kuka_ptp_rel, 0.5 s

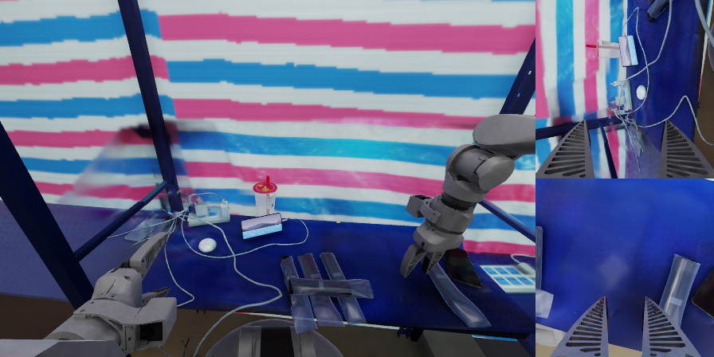R joints 35 -72 -136 -97 121 -66 -23, 188 -395 54, 7 2 -100, 18 -98 -1, 59. L joints 153 -17 -14 -164 83 -21 -27, 108 260 173, 93 0 -38, -38 3 -93, 119. Base. Camera -241 25 565, 89 0 -45, 0 -100 0

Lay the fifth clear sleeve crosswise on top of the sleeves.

R: PTP_REL {A1 -1.79, A2 0.71, A3 -2.91, A4 16.82, A5 4.02, A6 2.85, A7 1.45}
R: GRIP(60.0)
